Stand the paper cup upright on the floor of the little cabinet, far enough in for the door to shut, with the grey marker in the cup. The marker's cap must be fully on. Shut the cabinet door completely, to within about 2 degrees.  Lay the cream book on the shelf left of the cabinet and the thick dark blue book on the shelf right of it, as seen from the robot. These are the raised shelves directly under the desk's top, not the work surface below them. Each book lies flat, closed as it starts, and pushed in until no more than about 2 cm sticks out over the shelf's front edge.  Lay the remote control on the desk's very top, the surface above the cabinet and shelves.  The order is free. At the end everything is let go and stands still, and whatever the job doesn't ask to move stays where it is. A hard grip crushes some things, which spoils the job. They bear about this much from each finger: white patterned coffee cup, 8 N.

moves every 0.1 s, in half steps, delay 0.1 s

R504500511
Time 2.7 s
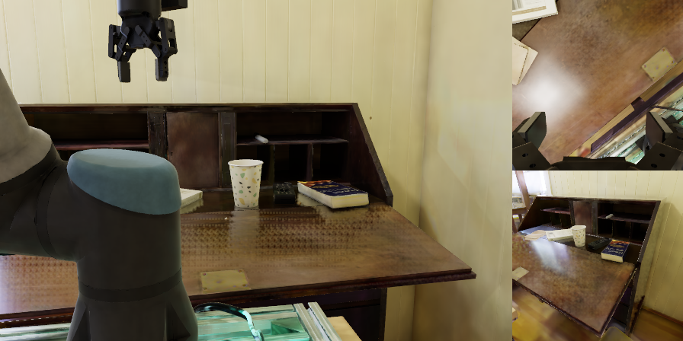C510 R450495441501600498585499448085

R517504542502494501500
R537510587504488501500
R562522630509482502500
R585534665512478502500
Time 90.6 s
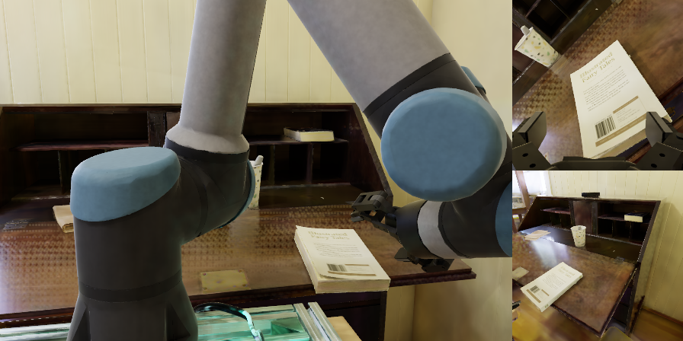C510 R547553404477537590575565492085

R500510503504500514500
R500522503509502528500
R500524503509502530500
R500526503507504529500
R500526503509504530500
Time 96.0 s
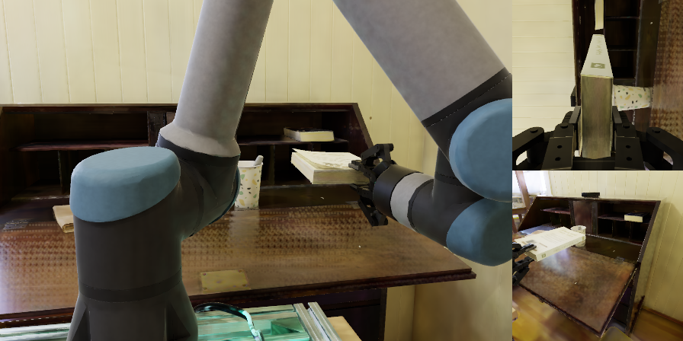C510 R543530425474498597499600502023

R501466508
hold
hold
hold
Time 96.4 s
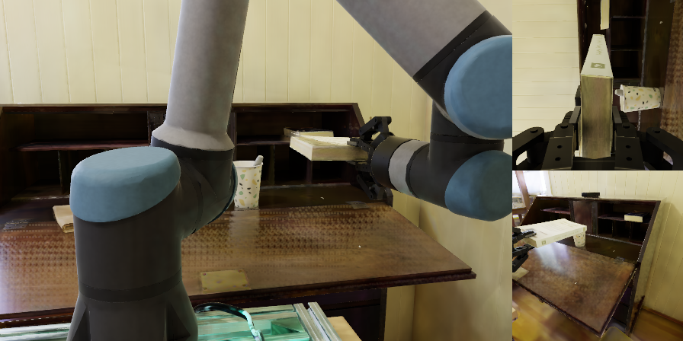C510 R543523426474500597500600500023

R499500507
R490498528
R475498557500496500490
R455496587500494500490
R436496610500492500490
R415494630500492500490
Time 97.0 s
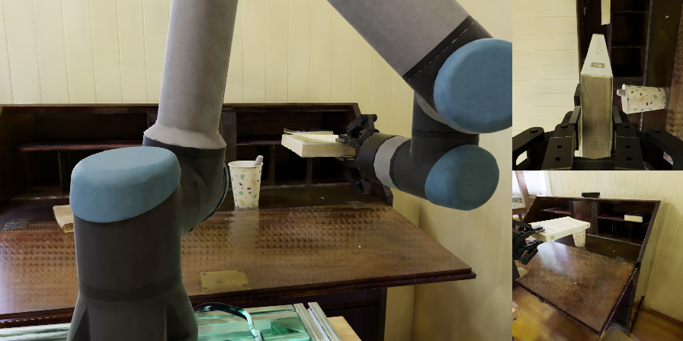C510 R538522437472500596500600500023

R392496639500490500490
R368496643502488501490
R345496637500488500490
R325496626500486500490
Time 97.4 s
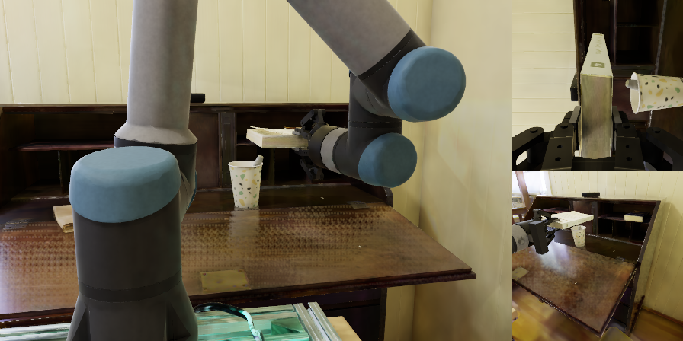C510 R519521462466500594500600500023

R308498609500486500490
R296500589502486501490
R288502567500488500490
R290502543500488500490
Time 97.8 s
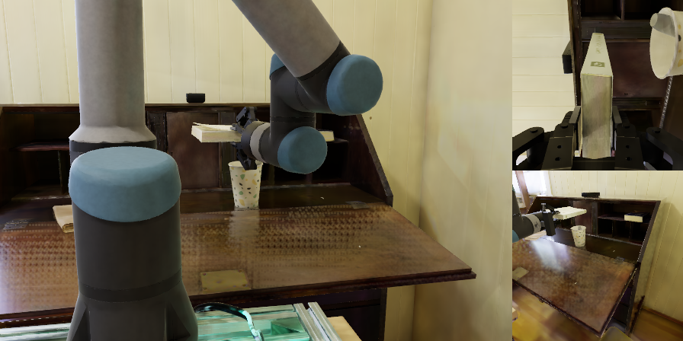C510 R484521481458500591500600500023

R297504521500488500490
R309504500499488502490
R325506484500488500490
R347506473500490500490
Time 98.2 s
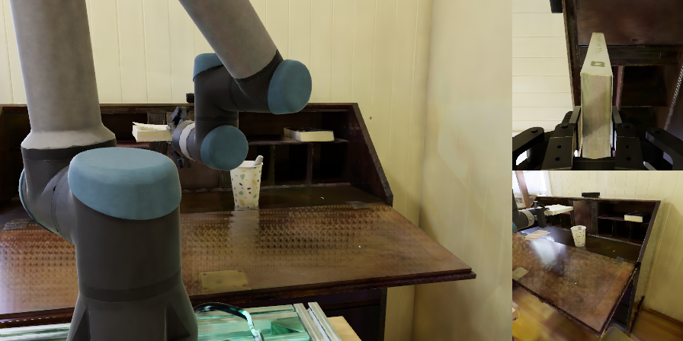C510 R449521485452500587500600500023

R370506467500492500490
R396504467500494500490
R423504471500494500490
R454504481
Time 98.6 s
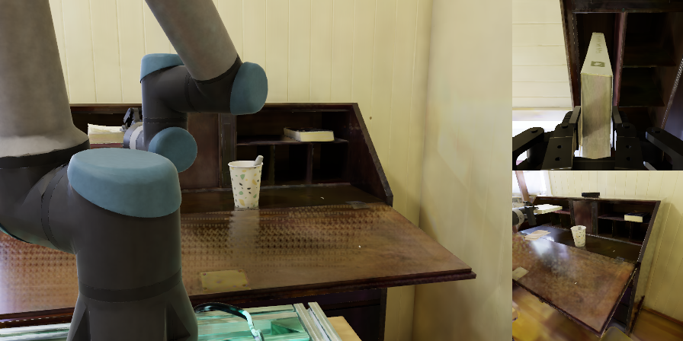C510 R426522480447500585500600500023

R480504489
R495502496
hold
hold
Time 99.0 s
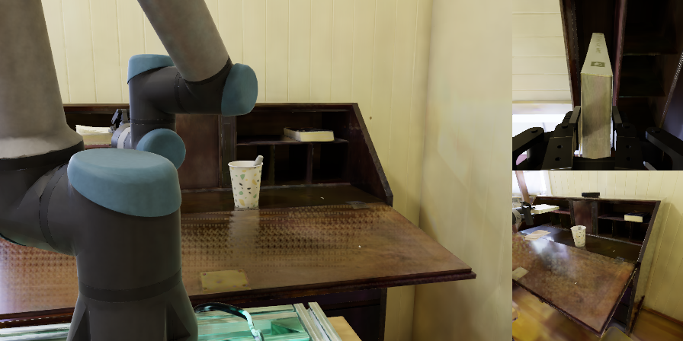C510 R422522478446500584500600500023

hold
R498500506
R496496527500504500490
R490490556500508500490
R482486589500510500490
R467486610500512500490
R447492622500514500490
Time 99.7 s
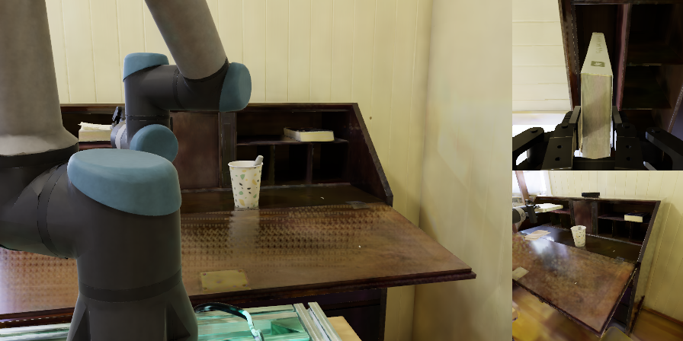C510 R420521489450500587500600500023

R427496621500516500490
R412504614500516500490
R405510598500514500490
R407514579502512501490
